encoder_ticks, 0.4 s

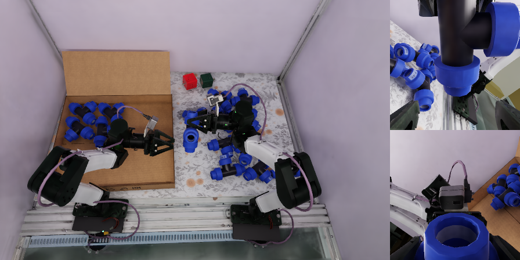R joints 24 84 43 41 -65 43, 269 -18 276, 1 100 -1, 73 -1 -68, 55. L joints -23 79 20 58 67 -42, 204 49 208, 0 -100 -1, -73 -1 69, 63. Camera -182 3 989, 50 -5 -87, 3 -100 7
2326,3002,2538,2510,1304,2534,55,1783,2948,2279,2704,2812,1571,63

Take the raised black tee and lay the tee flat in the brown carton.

2325,3004,2544,2501,1306,2531,40,1783,2948,2280,2697,2809,1576,62
